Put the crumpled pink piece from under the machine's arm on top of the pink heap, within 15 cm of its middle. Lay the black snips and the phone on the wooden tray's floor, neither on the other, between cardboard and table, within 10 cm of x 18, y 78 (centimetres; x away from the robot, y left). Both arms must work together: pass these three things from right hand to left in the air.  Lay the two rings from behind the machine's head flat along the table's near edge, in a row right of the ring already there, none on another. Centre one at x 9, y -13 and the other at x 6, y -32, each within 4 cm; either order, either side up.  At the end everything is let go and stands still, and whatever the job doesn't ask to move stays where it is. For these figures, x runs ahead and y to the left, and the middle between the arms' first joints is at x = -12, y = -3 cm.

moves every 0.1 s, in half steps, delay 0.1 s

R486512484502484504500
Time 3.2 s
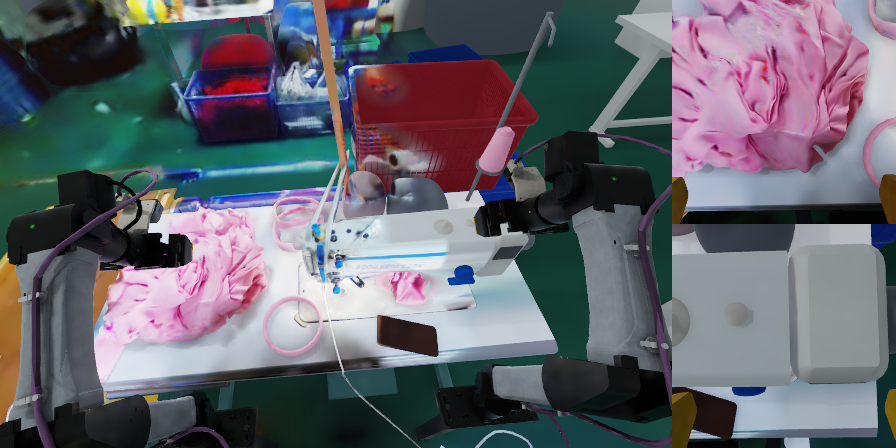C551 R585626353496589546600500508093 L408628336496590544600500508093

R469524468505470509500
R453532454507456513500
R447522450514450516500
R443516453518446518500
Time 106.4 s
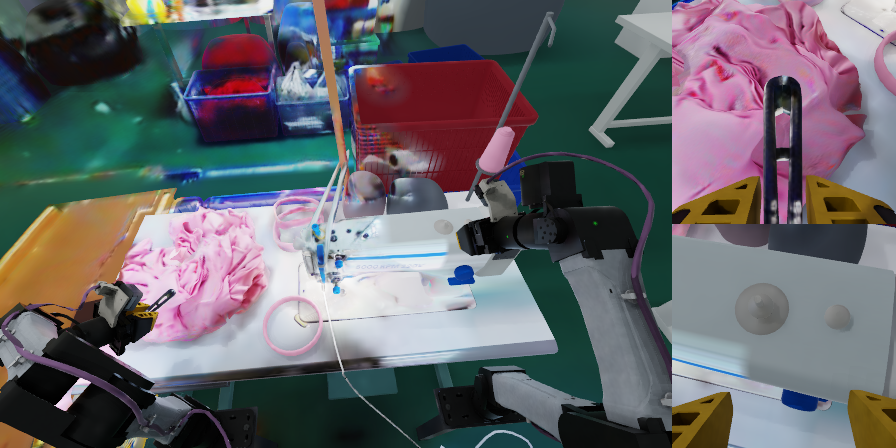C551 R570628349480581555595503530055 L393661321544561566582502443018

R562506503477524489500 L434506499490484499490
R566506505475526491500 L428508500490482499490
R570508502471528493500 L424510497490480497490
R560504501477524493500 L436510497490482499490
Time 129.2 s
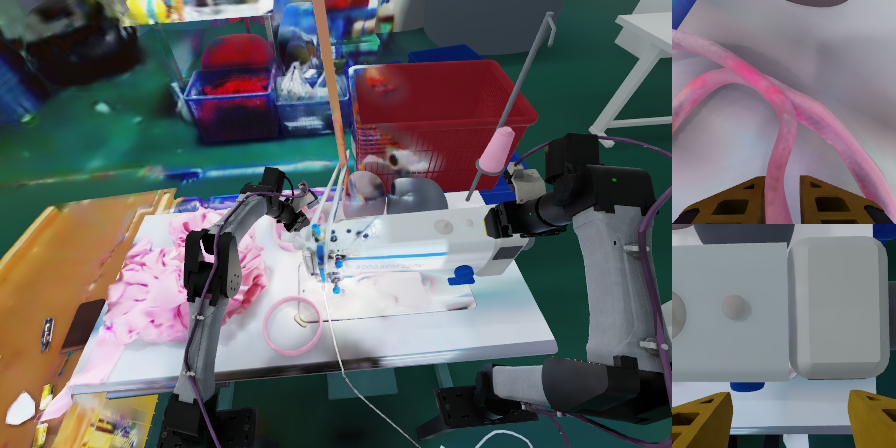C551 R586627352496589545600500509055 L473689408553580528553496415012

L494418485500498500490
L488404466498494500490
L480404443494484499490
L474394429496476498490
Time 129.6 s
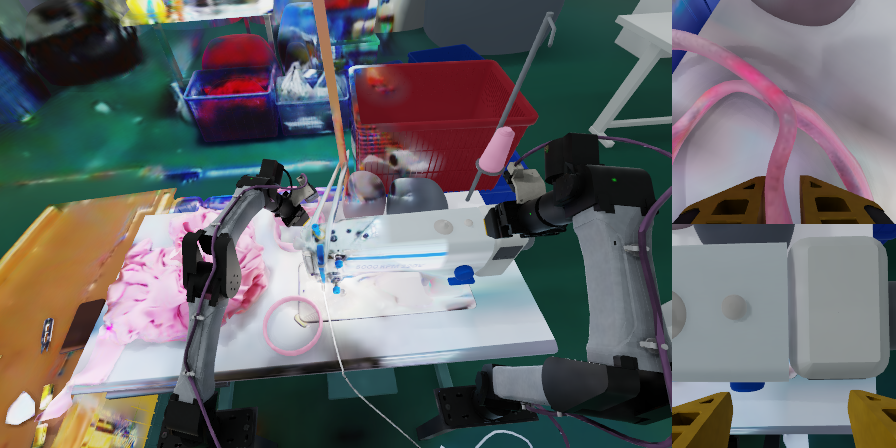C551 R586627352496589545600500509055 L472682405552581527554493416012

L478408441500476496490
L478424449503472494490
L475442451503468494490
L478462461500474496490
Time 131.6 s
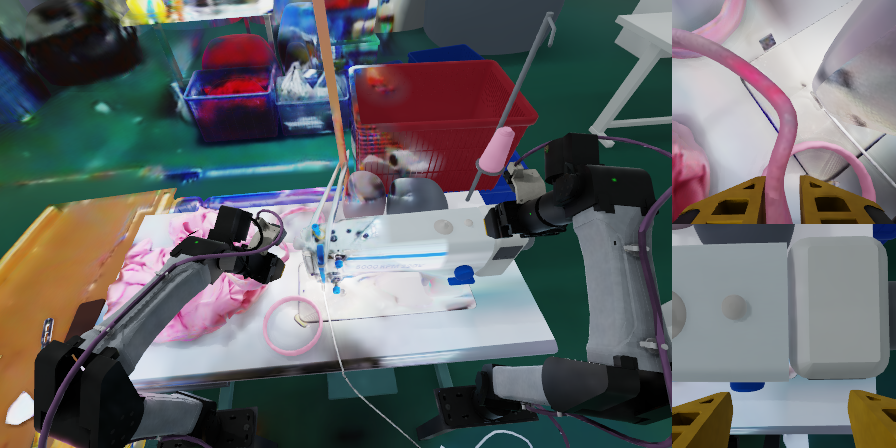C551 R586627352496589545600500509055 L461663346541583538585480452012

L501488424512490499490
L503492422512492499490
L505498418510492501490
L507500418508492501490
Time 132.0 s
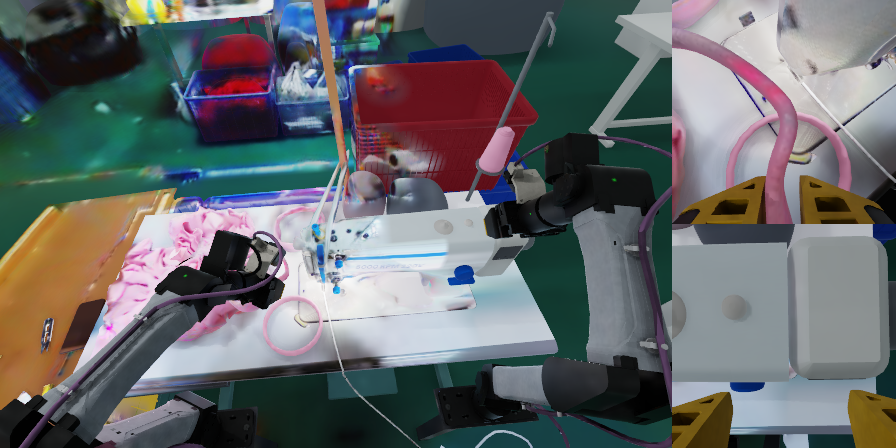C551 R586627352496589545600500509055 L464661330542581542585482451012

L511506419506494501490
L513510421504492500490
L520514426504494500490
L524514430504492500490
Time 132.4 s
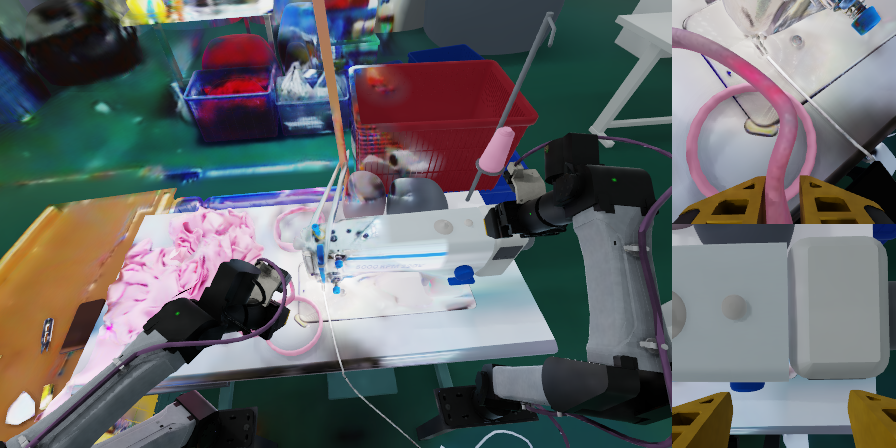C551 R586627352496589545600500509055 L469662317544580541583482447012

L531514439504492500490
L536514448506492499490
L545516459506492499490
L550516467506494497490
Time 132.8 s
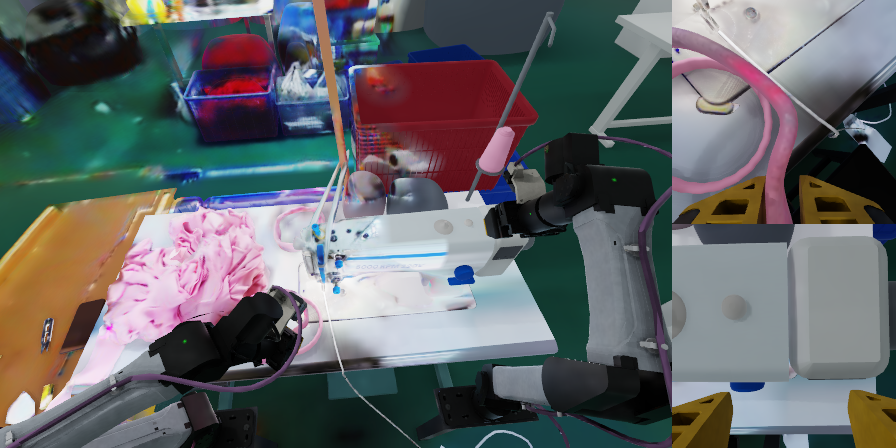C551 R586627352496589545600500509055 L478665303545581537579483442012

L563514479509494493490
L574512488509496491490
L583508493510500487490
L589504498510502485490
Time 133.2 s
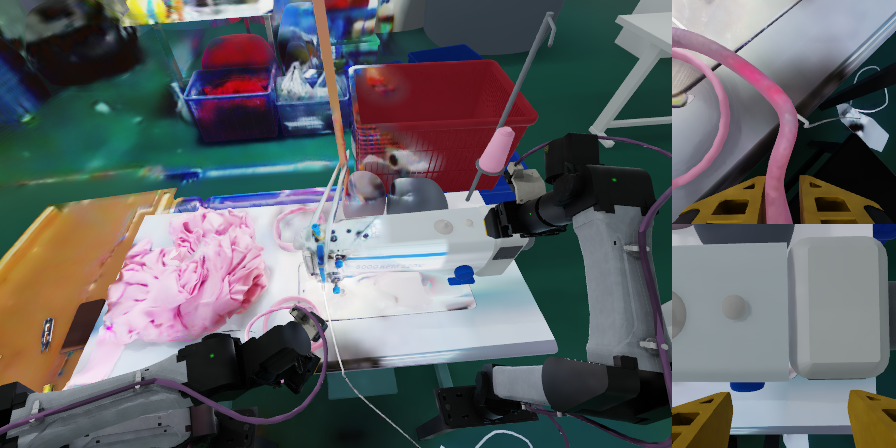C551 R586627352496589545600500509055 L488670297544583534577485438012

L597498501510504483490
L602490501510508481490
L610484506511510477490
L616478509511512475490
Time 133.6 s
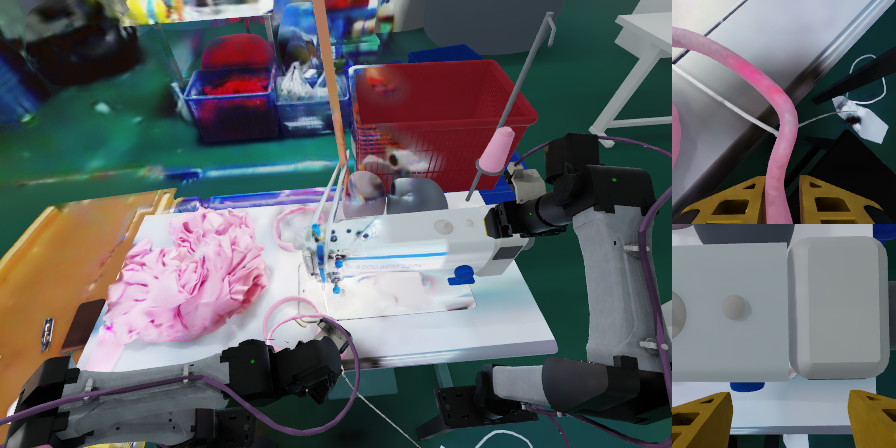C551 R586627352496589545600500509055 L500675295545583531573485434012

L617480511511514477490
L620484509508518479490
L620486509508524479490
L618488509506526479490
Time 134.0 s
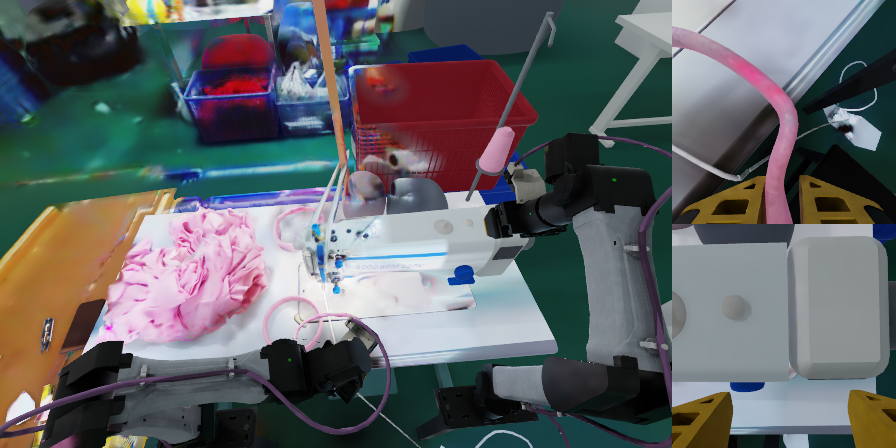C551 R586627352496589545600500509055 L512678297548582530570484430012

L617490511506528481490
L617490513506528481490
L617492517504530480490
L612494523504530482490
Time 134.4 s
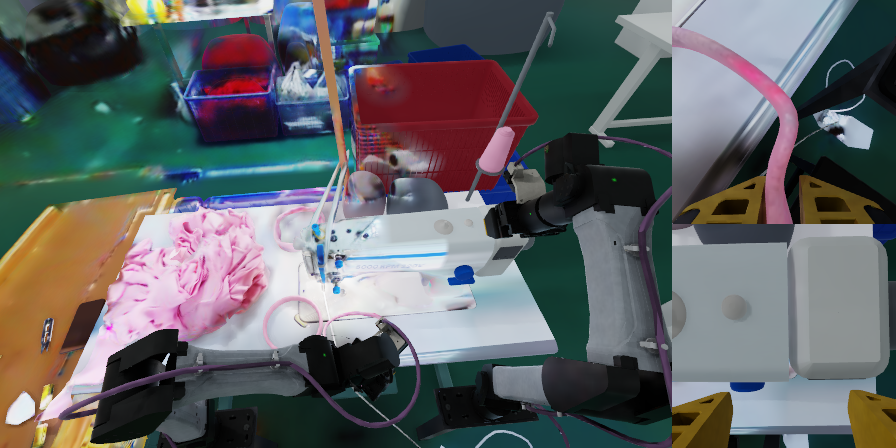C551 R586627352496589545600500509055 L527682297553581524561483423012

L610494526504528482490
L606494524506528483490
L600494521506528485490
L594494521506526485490
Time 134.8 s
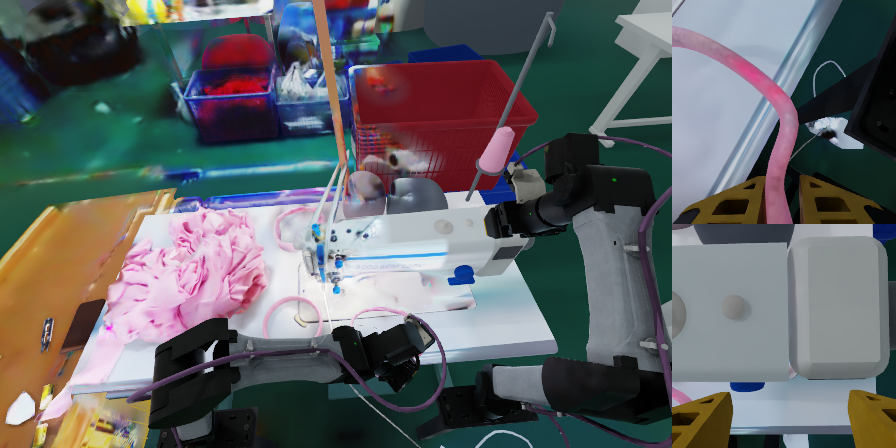C551 R586627352496589545600500509055 L542685301557580516551481416012

L586492520504524486490
L580494519504522486490
L572494518503522488490
L567496516503520490490
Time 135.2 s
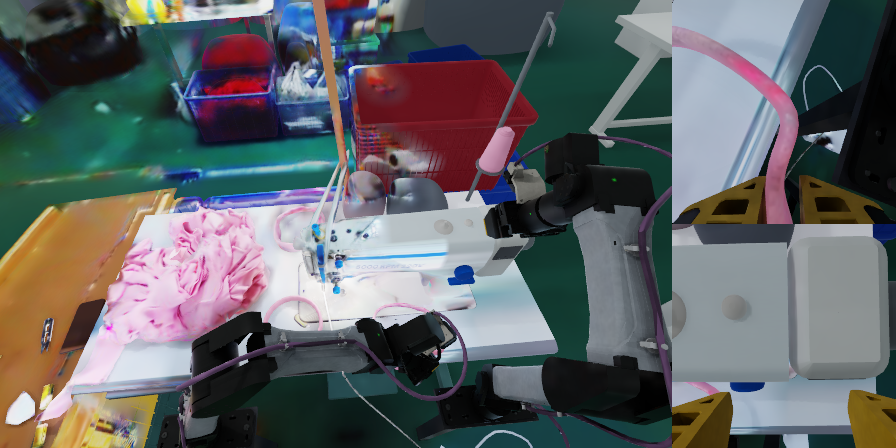C551 R586627352496589545600500509055 L553686303561578511543480412012

L559498515503518492490
L553500512503518494490
L547502513502516496490
L545502513502516496490
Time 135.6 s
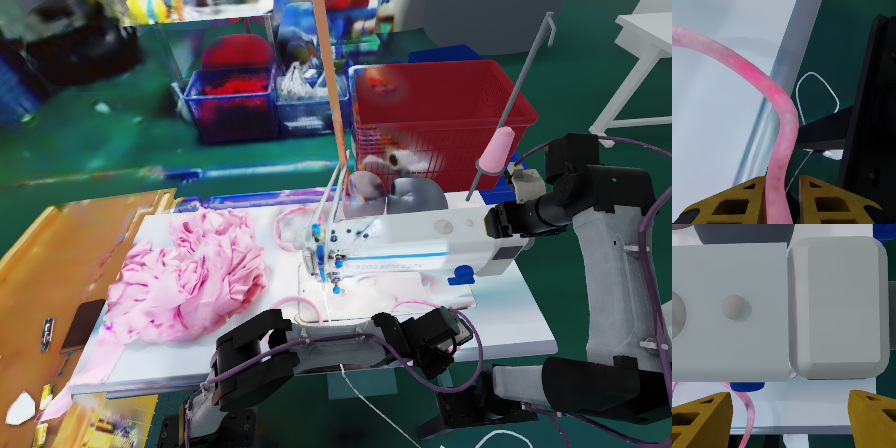C551 R586627352496589545600500509055 L560687304563577508538479410012

L543502513502514496490
L543502513502514496490
L541502513502512498490
L541500513502512498490
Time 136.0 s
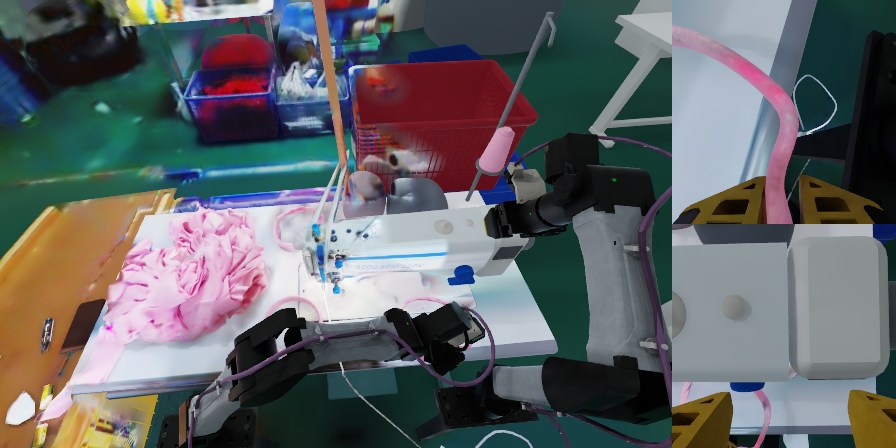C551 R586627352496589545600500509055 L567687306563577506534480408012

L537502512502512498490
L535504512502512498490
L529510511502510498490
L527516511502510498490
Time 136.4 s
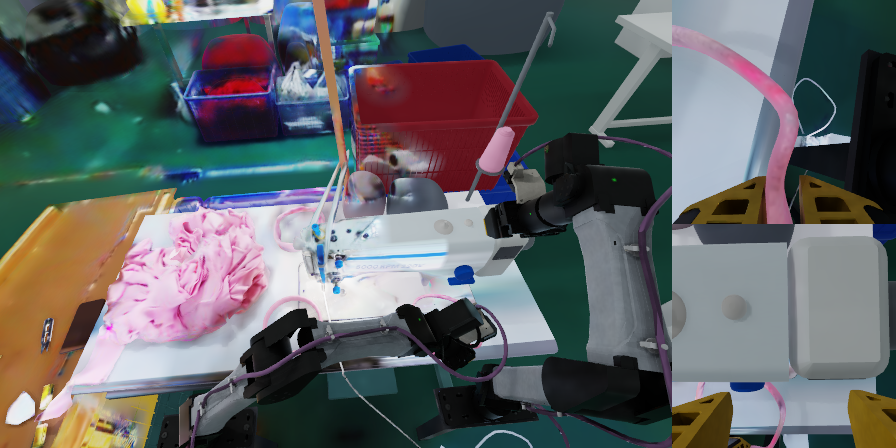C551 R586627352496589545600500509055 L573688307564577505531481407012

L521522510500508498490
L517524510500508498490
L513522510500508498490
L511514509500506496490
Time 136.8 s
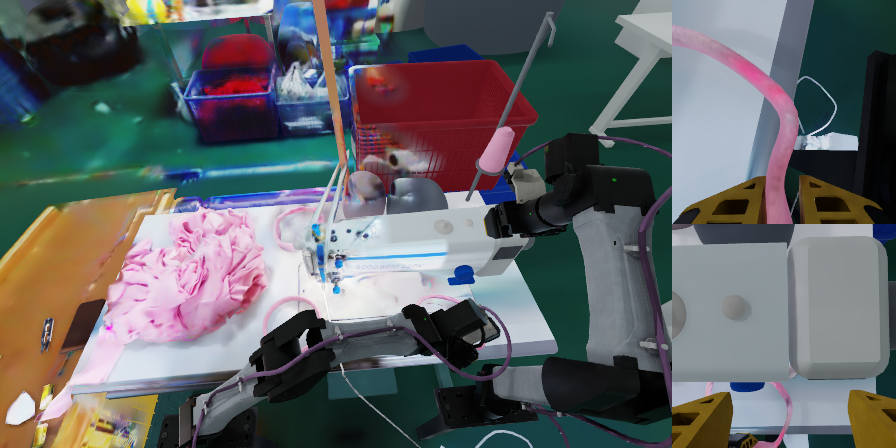C551 R586627352496589545600500509055 L574692307562578503529481406012

L511510509503506494490
L511510509503506494490
L511516511503506494490
L511518511503506494490
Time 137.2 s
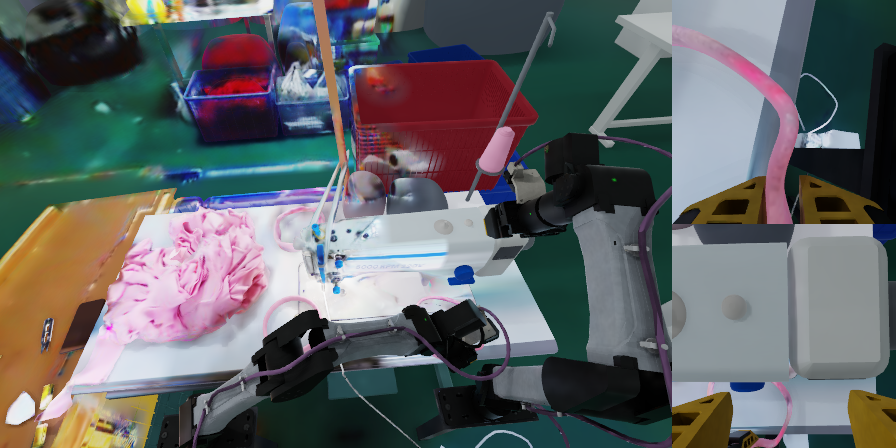C551 R586627352496589545600500509055 L574693307562579503529481406012

L513514512501504492490
L513508510501504492490
L513506510501504492490
L511506509501504492490
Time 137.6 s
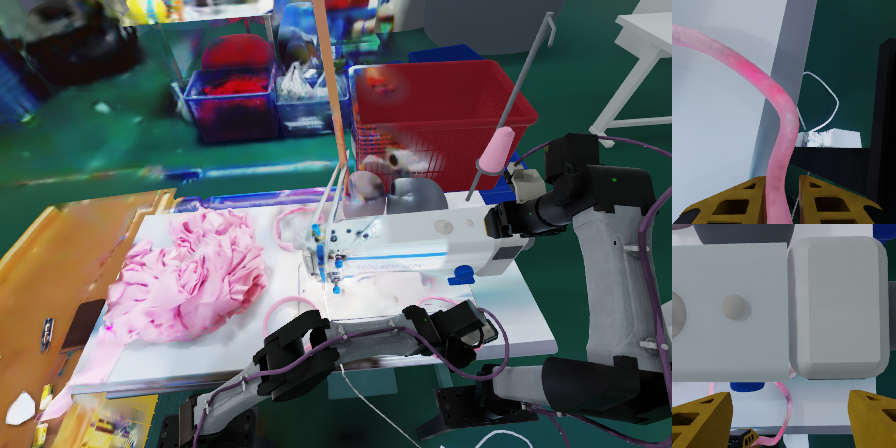C551 R586627352496589545600500509055 L574694307562579503529481406011

L511508509501504492490
L509508507501504494490
L506508503
L502508498
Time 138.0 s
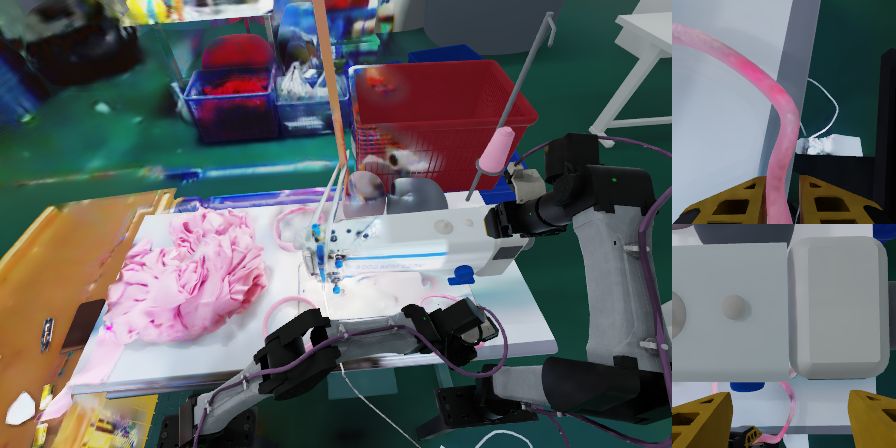C551 R586627352496589545600500509055 L576694309564577503527481406011

L498506496
L498504496
L496504496
L496506498
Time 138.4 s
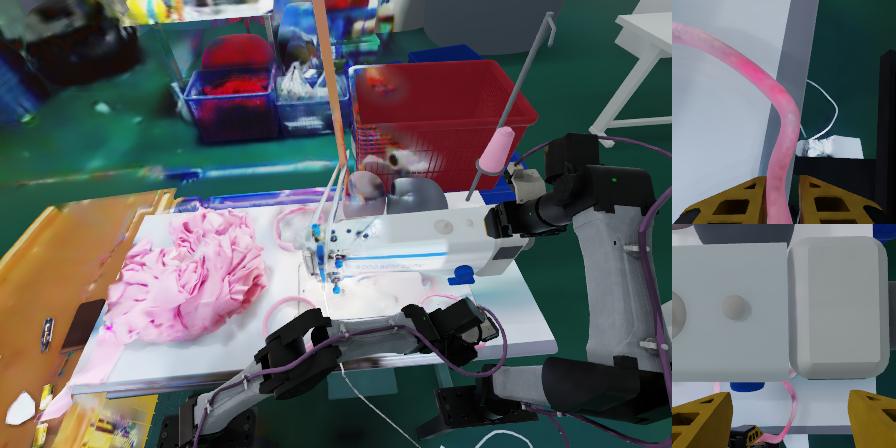C551 R586627352496589545600500509055 L576694309565576502526481405011

L496506498
L496506498
L496506498
L496504498
L496504498
L498504500
L498502500
L498502500
hold
L498500500500498502515
L496498500500500502515
L496494500500500502534
L496486500500500500522
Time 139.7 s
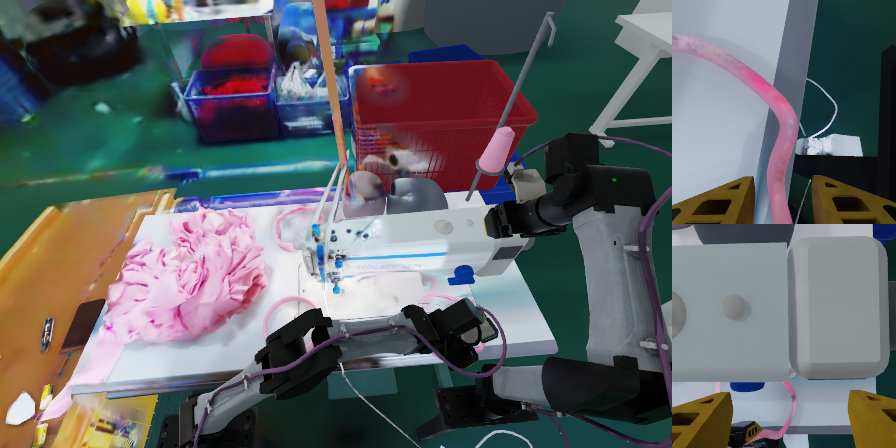C551 R586627352496589545600500509055 L575695308564577502526480405034

L496480500500500500512
L496474502
L492450501
L488426503
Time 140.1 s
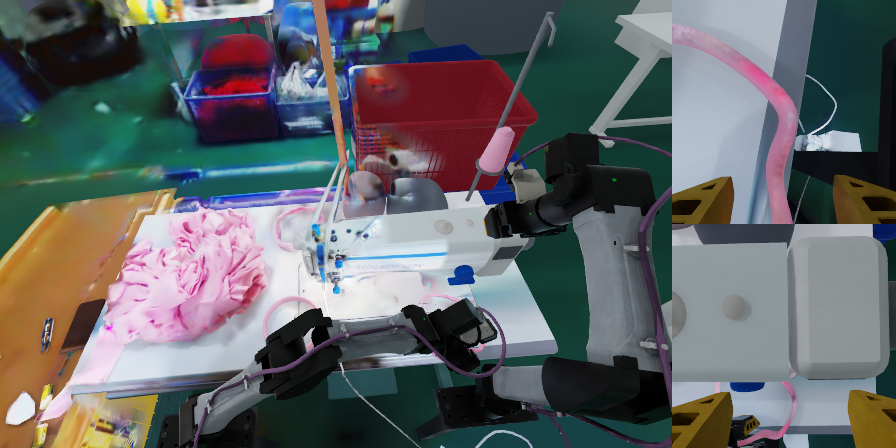C551 R586627352496589545600500509055 L574696308563578501526480406046

L473386505505496494500
L461344510505494491500
L470342513508494487500
L486360517508494485500
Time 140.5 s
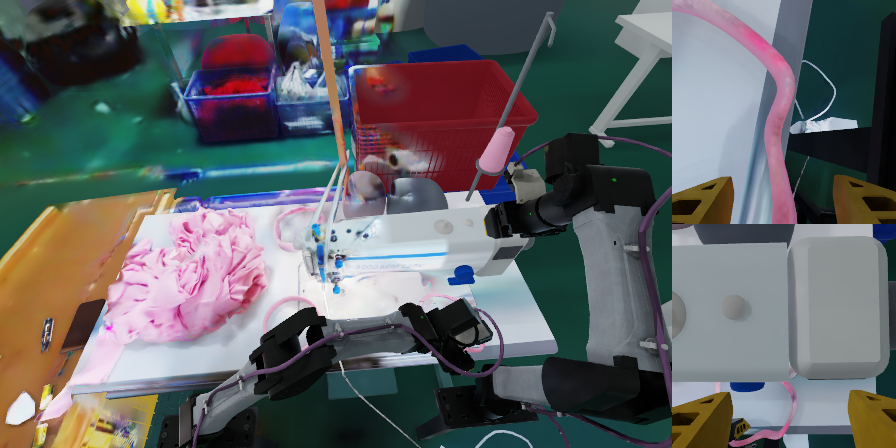C551 R586627352496589545600500509055 L569689307560580500527480406046

L467400522510488487500
L439430525509482495500
L416436535511476493500
L424414548518472486500
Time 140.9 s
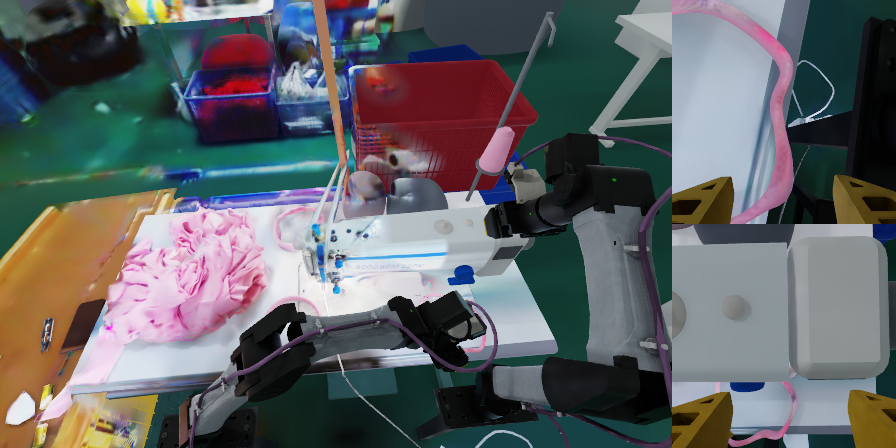C551 R586627352496589545600500509055 L560687307556583501531479407046

L431402555522470480500
L437402555525468477500
L436410551523468478500
L432418549523468478500
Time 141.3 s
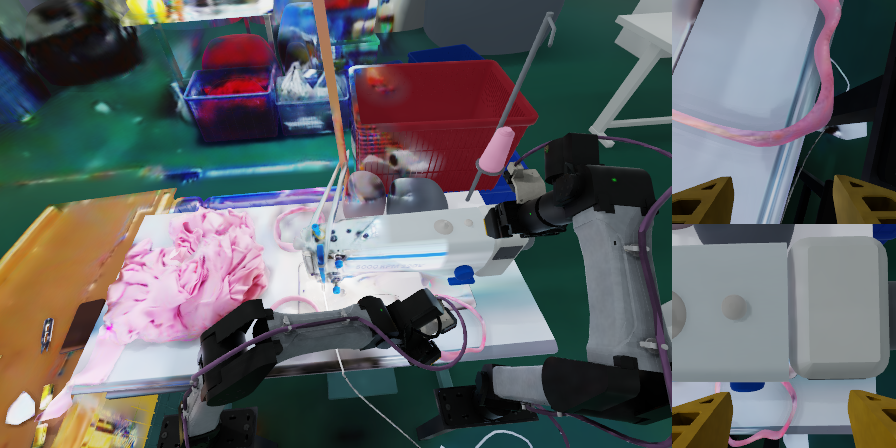C551 R586627352496589545600500509055 L545684310556582510541483410046

L430418547521468478500
L429418544521468478500
L429414540519468478500
L429416536519470476500
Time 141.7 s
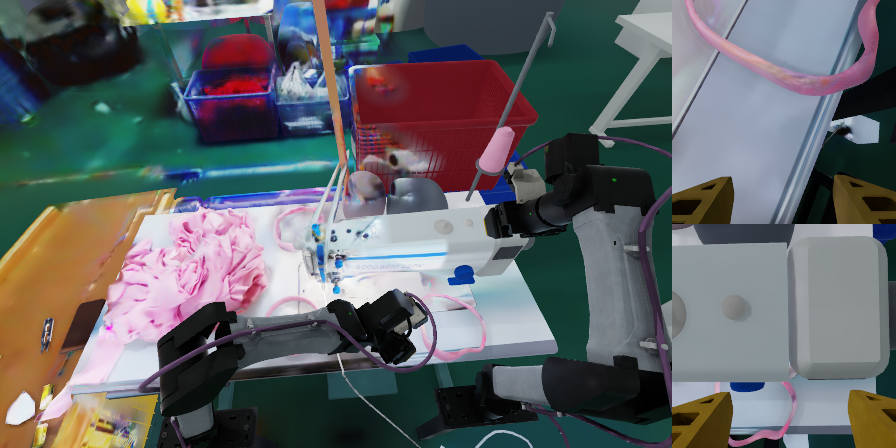C551 R586627352496589545600500509055 L530682313555581520552485416046

L426418530519470476500
L424422528519470478500
L425422526519470478500
L423424524517468476500
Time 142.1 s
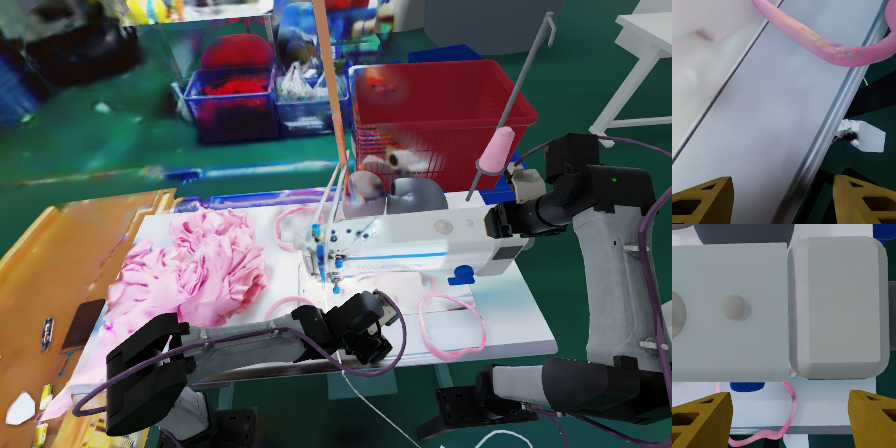C551 R586627352496589545600500509055 L518679313556579526559485420046

L419426521517468476500
L417430519517468478500
L419430521517470478500
L415436521514470479500
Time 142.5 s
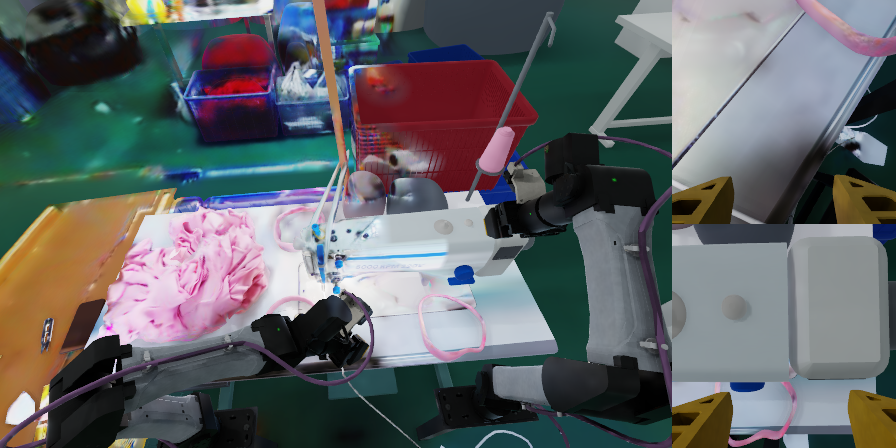C551 R586627352496589545600500509055 L505674312557575534566483427046

L411442524512472481500
L407450524510472485500
L406460530510476487500
L408466530507480489500
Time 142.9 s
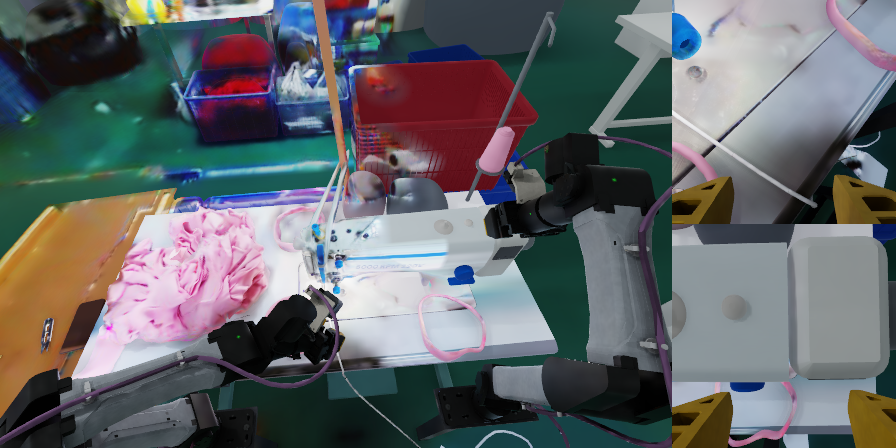C551 R586627352496589545600500509055 L489669316557569545575479437046

L413472539505484491500
L421474539505492492500
L431478545503500494500
L439480545502506496500
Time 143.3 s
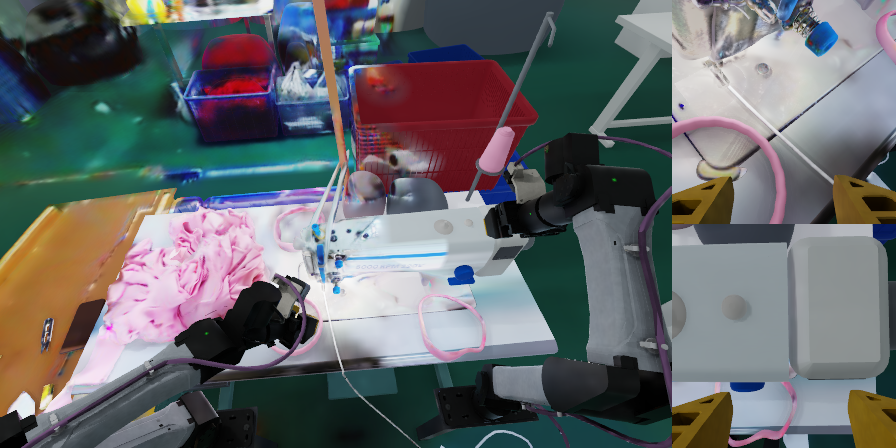C551 R586627352496589545600500509055 L476669324553569550581476446046

L450480549504512496500
L461480556504516496500
L472470567508518497500
L479458578513520495500
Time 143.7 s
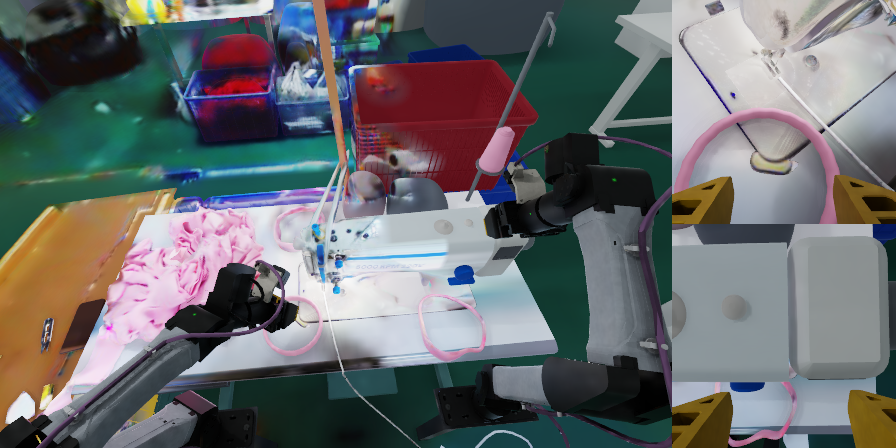C551 R586627352496589545600500509055 L465673333552573545582473450046

L485456583515520496500
L485460583512520497500
L486464585512518499500
L486468587510518501500
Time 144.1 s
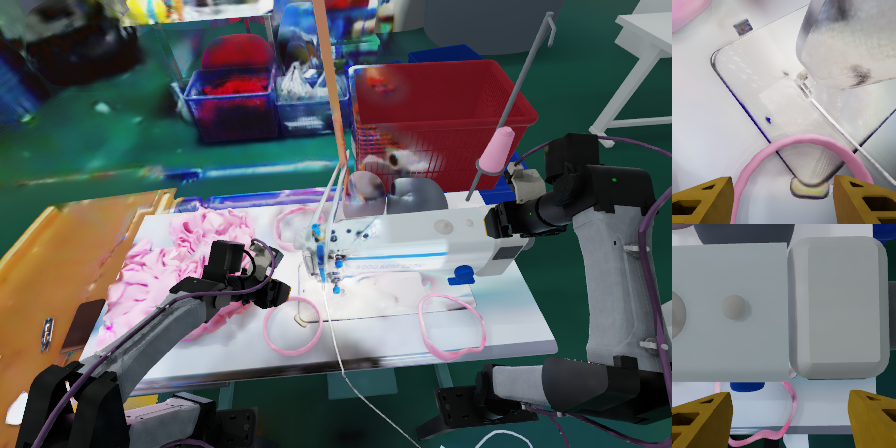C551 R586627352496589545600500509055 L461674346554574541580471447046

L490470587510514503500
L492474588508512503500
L498476586508508505500
L502480589505506507500
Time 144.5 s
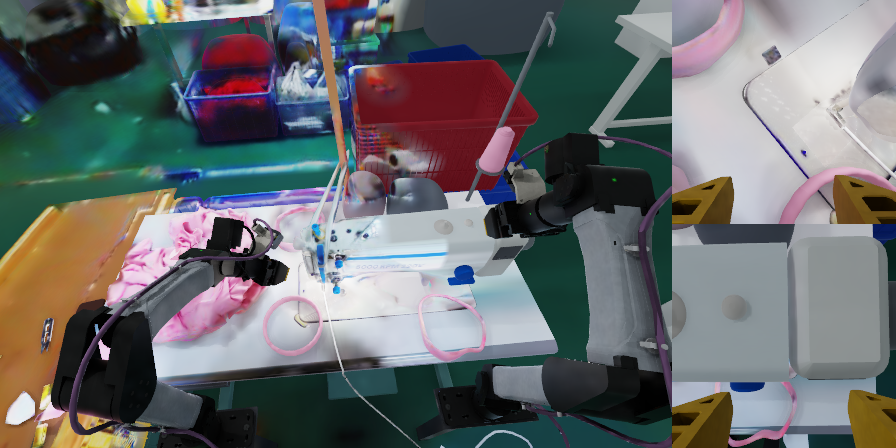C551 R586627352496589545600500509055 L460676361554575537578471444046

L508482589503502510500
L510484590503496512500
L516488586502492516500
L523494581500486520500
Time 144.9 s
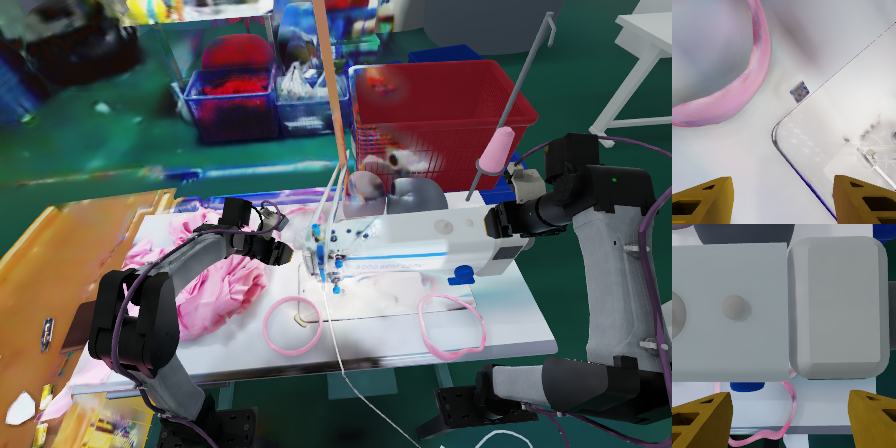C551 R586627352496589545600500509055 L462678375551578536579473445046

L518488556500488516500
L519488548498484516500
L513486544498482516500
L516486552500480516500
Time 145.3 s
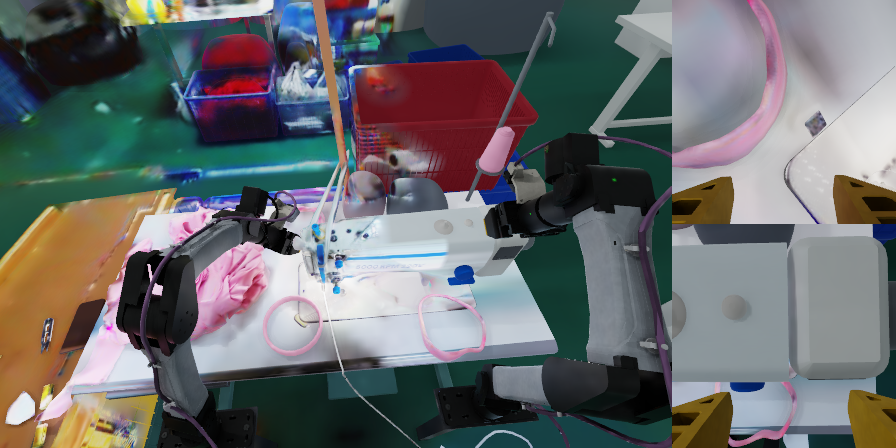C551 R586627352496589545600500509055 L466680382546582536583476449046

L514484538501484512500
L511484529501484512500
L507482527501486510500
L509478529503486510500
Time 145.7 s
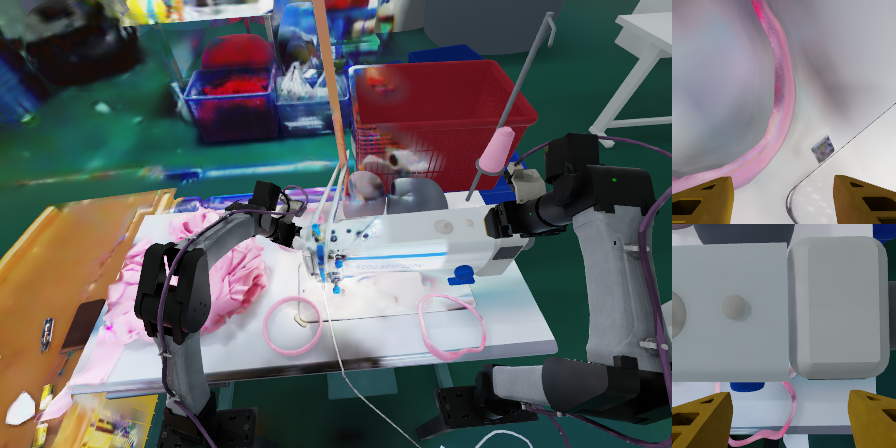C551 R586627352496589545600500509055 L469682386540584536586479454046

L509478525503488510500
L507478523503488510500
L507478523503488508500
L507478523503488508500
